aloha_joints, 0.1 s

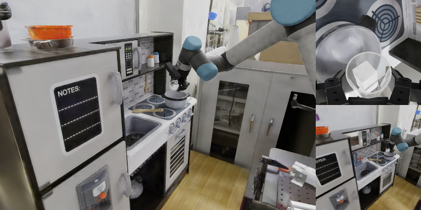R joints -201 -59 94 -159 -100 -94, 740 -185 112, 45 -36 -82, 80 -24 55, 48. Camera 232 745 440, 51 -77 -39, -83 -56 0
[-3.506, -1.032, 1.648, -2.779, -1.746, -1.634, 0.56]

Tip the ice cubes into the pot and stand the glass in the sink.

[-3.474, -0.966, 1.633, -2.906, -1.898, -1.851, 0.09]
